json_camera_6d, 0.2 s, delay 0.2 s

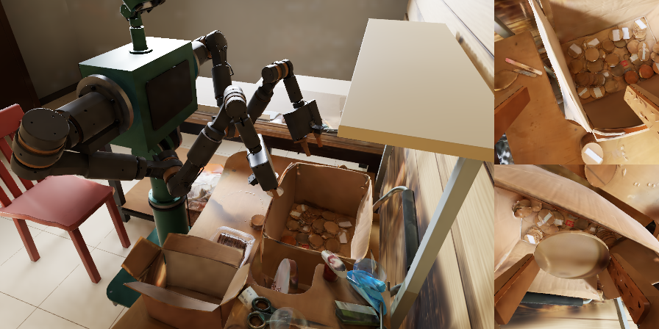R 78 70 933, 38 74 56, -10 -56 82, 49. L 225 -56 1093, 37 91 21, -64 41 -65, 72. Camera 826, 0 -83 -56
{"right": {"position": [0.078, 0.070, 0.933], "rotation": [-0.921, 0.364, 0.138, -0.100, -0.565, 0.819], "gripper": 0.049}, "left": {"position": [0.225, -0.056, 1.093], "rotation": [0.677, -0.108, -0.728, -0.636, 0.411, -0.653], "gripper": 0.072}}

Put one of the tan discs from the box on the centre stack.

{"right": {"position": [0.047, 0.067, 0.959], "rotation": [-0.926, 0.315, 0.208, -0.005, -0.560, 0.828], "gripper": 0.044}, "left": {"position": [0.229, -0.024, 1.078], "rotation": [0.646, -0.039, -0.762, -0.690, 0.396, -0.606], "gripper": 0.072}}
